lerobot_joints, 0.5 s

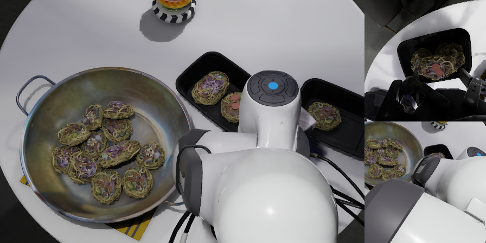R joints -27 17 -13 -132 0 147 -1, 394 -339 104, -7 -3 -100, 60 80 -7, 87. Camera 141 -13 1105, 40 -25 -88, -53 -85 0
{"j1.pos": -26.6, "j2.pos": 17.3, "j3.pos": -12.6, "j4.pos": -131.8, "j5.pos": -0.1, "j6.pos": 146.6, "j7.pos": -0.6, "grip.pos": 99}

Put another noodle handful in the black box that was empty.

{"j1.pos": -22.9, "j2.pos": 12.0, "j3.pos": -11.9, "j4.pos": -126.3, "j5.pos": -1.2, "j6.pos": 135.8, "j7.pos": 7.5, "grip.pos": 98}
